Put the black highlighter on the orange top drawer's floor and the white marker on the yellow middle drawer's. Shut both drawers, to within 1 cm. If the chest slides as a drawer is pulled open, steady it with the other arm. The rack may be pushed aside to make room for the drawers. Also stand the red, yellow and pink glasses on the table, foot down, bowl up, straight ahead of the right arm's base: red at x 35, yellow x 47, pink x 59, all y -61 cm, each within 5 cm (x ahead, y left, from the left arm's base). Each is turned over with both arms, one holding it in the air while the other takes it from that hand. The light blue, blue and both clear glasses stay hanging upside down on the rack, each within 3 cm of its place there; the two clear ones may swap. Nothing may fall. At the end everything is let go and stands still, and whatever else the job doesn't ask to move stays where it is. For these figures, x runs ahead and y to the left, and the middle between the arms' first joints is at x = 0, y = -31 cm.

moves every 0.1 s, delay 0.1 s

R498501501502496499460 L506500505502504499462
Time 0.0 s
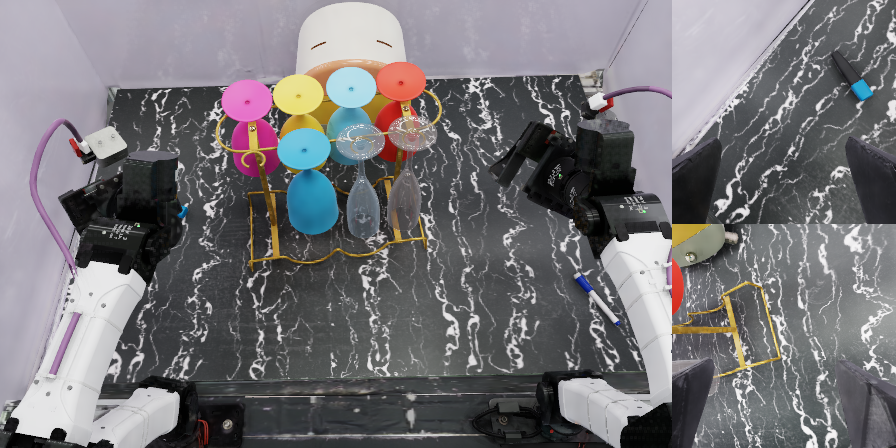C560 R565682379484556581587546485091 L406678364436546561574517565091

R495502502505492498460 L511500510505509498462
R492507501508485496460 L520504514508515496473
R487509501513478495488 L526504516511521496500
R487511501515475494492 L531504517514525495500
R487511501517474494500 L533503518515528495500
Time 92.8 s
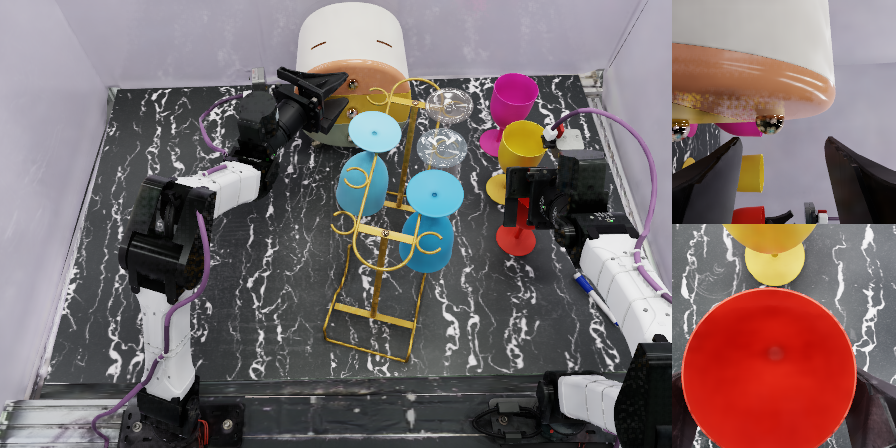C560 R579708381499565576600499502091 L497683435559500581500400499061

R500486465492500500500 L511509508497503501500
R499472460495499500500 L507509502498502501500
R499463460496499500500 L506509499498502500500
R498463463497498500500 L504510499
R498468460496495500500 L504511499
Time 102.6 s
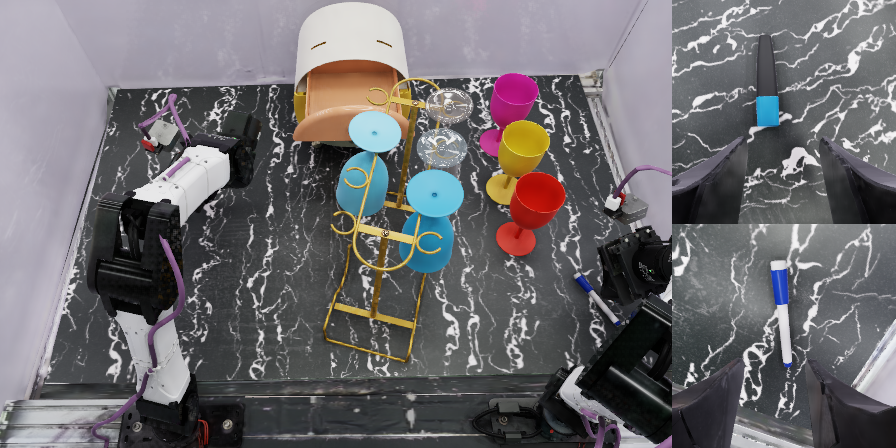C560 R610717348477587544590502543047 L417714400422553534537495593053

L486508496494495507500
L487506493494495507500
L488505492494495507500
L488505492494495507500
L488505493494496507500
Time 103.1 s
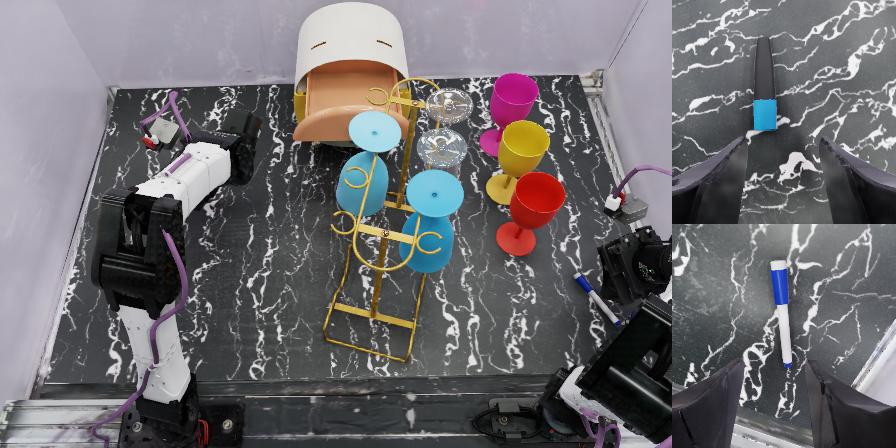C560 R610717348477587544590502543047 L416715401421552532536496593053

L489505493495496506500
L491503493496497504500
L495500495498499503500
L499498498
hold
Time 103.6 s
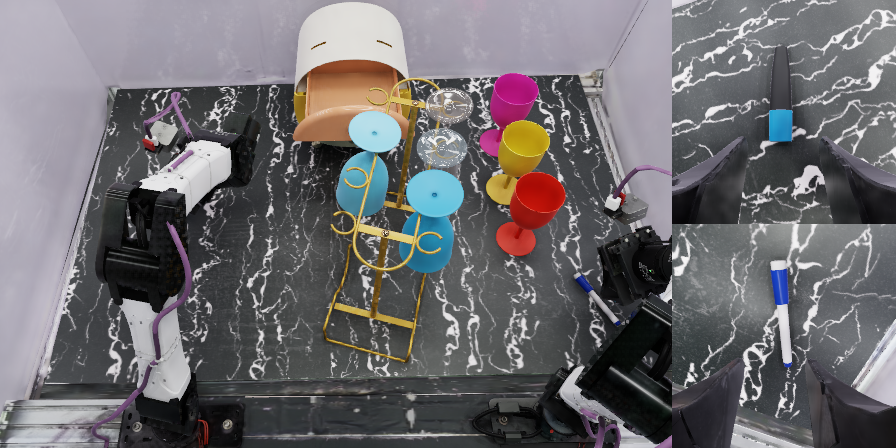C560 R610717348477587544590502543047 L413716399417549527532502595053

hold
hold
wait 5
R504505500500500498500 L501504505502501499500
R509509500500499496500 L499508510503502498500
R515521498498499494500 L495518512504503498500
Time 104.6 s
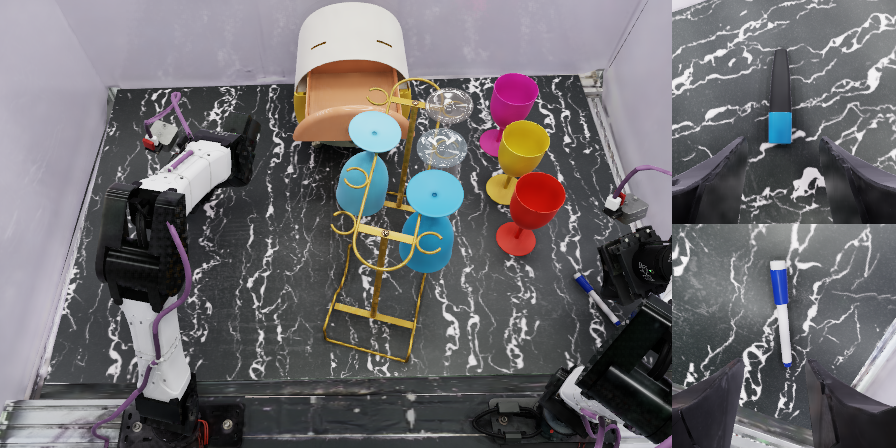C560 R610718348478587544590502543047 L413716400417548528533501595053

R518532494496499494500 L491528512503504498500
R516538491495499495500 L487534508502503498500
R514536491495499496500 L488533508501502498500
R511530493497499496500 L491530508501502498500
R509519497499499496500 L496523508501502498500
